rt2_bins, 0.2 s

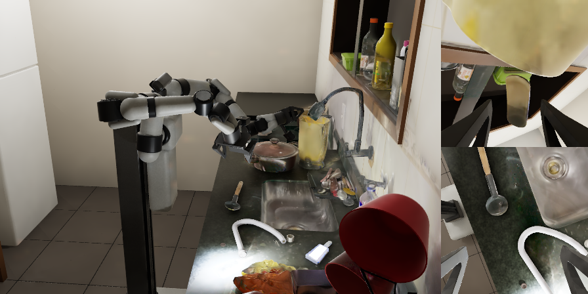R 355 -274 245, 15 40 -90, 94 -35 -1, 90. L 602 268 263, 82 56 15, -44 77 -47, 47. Base. Camera 428 -1650 785, -9 94 -34, 100 9 0

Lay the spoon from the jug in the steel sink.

0 128 128 128 128 128 128 2 128 128 127 128 129 128 246 128 128 128
